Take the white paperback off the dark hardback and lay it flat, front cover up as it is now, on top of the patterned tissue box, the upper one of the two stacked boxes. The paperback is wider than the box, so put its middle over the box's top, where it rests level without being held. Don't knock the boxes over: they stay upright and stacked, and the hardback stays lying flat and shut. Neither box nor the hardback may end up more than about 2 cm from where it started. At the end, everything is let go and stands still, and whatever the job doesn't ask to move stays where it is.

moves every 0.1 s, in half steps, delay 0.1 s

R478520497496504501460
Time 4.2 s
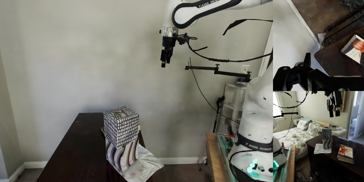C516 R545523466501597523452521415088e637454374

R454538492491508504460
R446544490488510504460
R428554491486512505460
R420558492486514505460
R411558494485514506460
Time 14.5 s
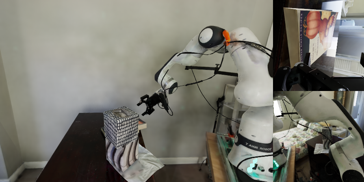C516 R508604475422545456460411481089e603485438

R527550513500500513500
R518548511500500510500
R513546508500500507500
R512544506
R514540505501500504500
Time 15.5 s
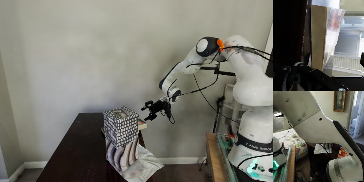C516 R514614479417535456469406484089e607496447

R512526496
R509522496
R509518496
R508518494
R510518493
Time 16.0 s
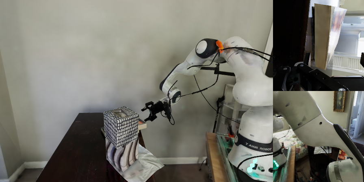C516 R514615480417533456470406485089e607498448

R510518493
R508514494
R505510494
R501504494
R499500496
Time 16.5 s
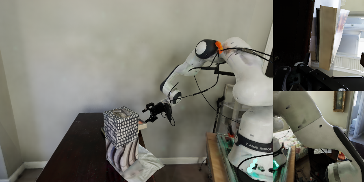C516 R516618480417534456470406484089e607499448

hold
hold
hold
R504498502
R504498502
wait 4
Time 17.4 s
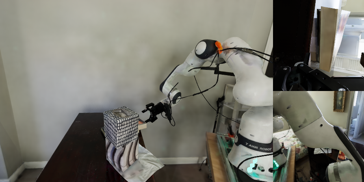C516 R516618479417534455470406483089e606499448

hold
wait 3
R488510484
R477518469497502500500
R467520459
R458520457
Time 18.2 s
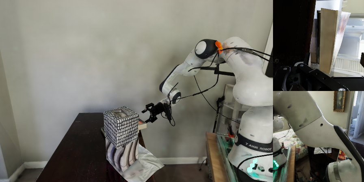C516 R515618477418535454469406483089e606498448

R454514462500506503500
R455510469501506504500
R466506481501506504500
R472504489502506503500
R474502492502506503500
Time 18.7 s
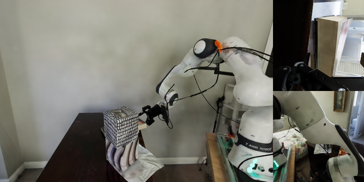C516 R509620470419535454468406484089e603498447

R474502492501506504500
R473500490501506504500
R475502493501506504500
R475502493502506503500
R475502493502506503500
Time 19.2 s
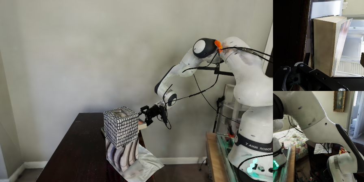C516 R505620469419535454468407484089e602498446

R475502493501506504500
R479502495501504504500
R484502499501504504500
R488502501501506504500
R490502503501506504500
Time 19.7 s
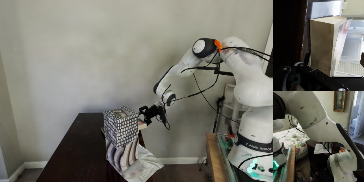C516 R503620467419535454468407484089e601498446

R490502503501506504500
R491504502
R494504499
R497504500
hold
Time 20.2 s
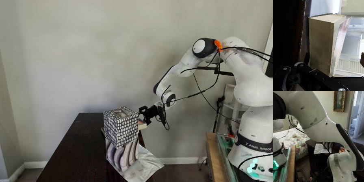C516 R502620467417535456469406484089e601498446

hold
hold
hold
R500498503
hold
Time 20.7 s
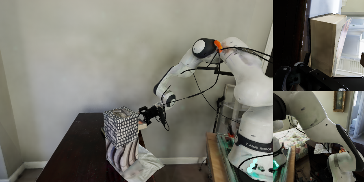C516 R502620467417534456470406484089e601499446

hold
hold
hold
R500494503500498503460
R501486502498498504460
R504478505496500508460
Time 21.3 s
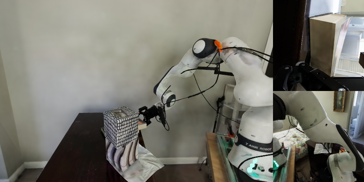C516 R502620468417534457470406484076e601499446

R505468504492498513460
R507458502491498519460
R508454501489498523460
R508450501488498524460
R507446500488498524463
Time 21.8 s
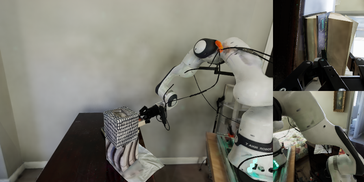C516 R504616469414527456476404487036e604499447

R506422498491494519466
R504394495492492516468
R500356487492490513469
R500326480493488510469
R505354476494490505490
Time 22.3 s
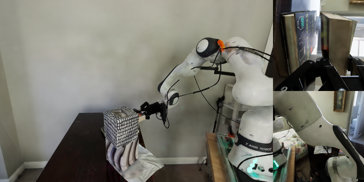C516 R503605470412516455486401491032e607496447

R511348467494490502490
R515342459493490500490
R515326449490490503490
R515360456491492502490
R514356452491492502490
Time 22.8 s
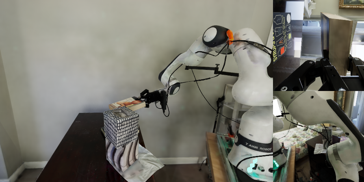C516 R502578467414513450490401491032e610482437

R510360430490492503490
R507352408488492504490
R508384420490494503490
R509408411491494502490
R510426406491492502490
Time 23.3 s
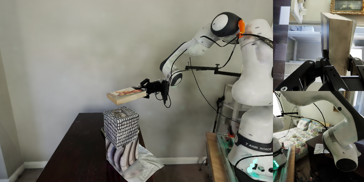C516 R501562458416510447492401492032e611472427

R508434397489492506490
R507444415491494504490
R505452412491494504490
R503458406494494505490
R501462394495494506490
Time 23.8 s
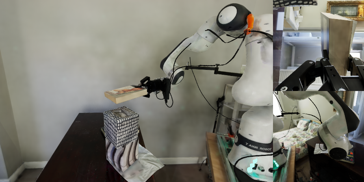C516 R500556445418508444494400496032e611466419

R502464412495494506490
R501466407495494506490
R503468406495494506490
R501470397496494508490
R503470413498494507490
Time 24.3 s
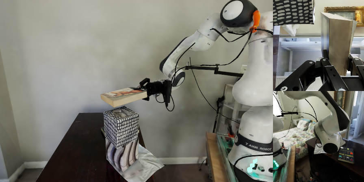C516 R498556429419505441496400498032e609463413

R502470412496494508490
R501468410496494508490
R499468408496494508490
R501470414495494506490
R502470426496494505490
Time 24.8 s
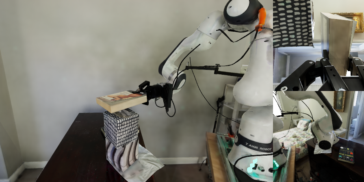C516 R497557414421502439498400499032e608461408

R505468439496496505490
R505468449498498507490
R505468456498498507490
R504470462496498505490
R505470466496496505490
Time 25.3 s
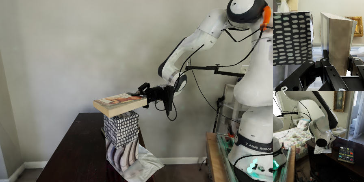C516 R496557405422501438499400499032e607460405

R503468468496496505490
R502468469496496505490
R502468469496498505490
R504468472496498505490
R506470478496498505490
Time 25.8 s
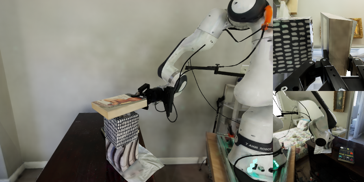C516 R496557401422501437499400500032e606460404

R505470484
R506468488
R504468489499498506490
R504468489499498506490
R506472491
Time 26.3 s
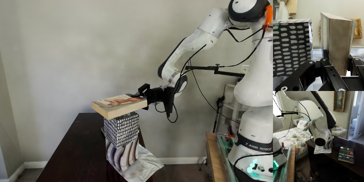C516 R496556400423499437501400501032e607459403

R505480494
R505490496
R503496500
hold
R498502504
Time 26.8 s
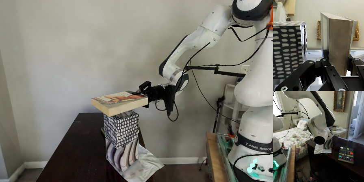C516 R497553399423499436502400499032e607458399

R498502504
hold
hold
hold
hold
